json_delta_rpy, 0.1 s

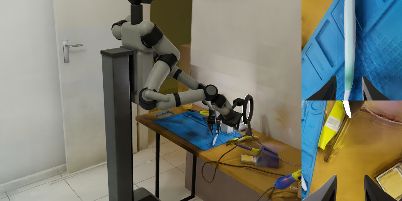R 291 -452 145, 59 4 -80, 7 -100 0, 30. L 343 -291 33, -7 -24 -97, -55 82 -16, 28. Base. Camera -985 -1381 837, 59 73 -34, 78 -62 0

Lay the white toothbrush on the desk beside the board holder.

{"right": {"grip": 0.34}, "left": {"position": {"x": -2.4, "y": 3.3, "z": -7.2}, "rotation": {"roll": 0.4, "pitch": 0.3, "yaw": 0.0}}}
